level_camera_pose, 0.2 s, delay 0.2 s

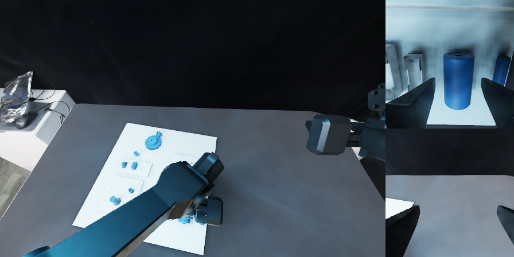R 288 256 198, -1 62 79, 100 3 0, 86. L -10 518 82, 0 100 0, 99 0 -15, 50. Camera 557, 2 81 59, 100 -2 0
R572564299499562579600503500086 L498629271500600500599500485050

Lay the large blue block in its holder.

L497631270500600500599500484010
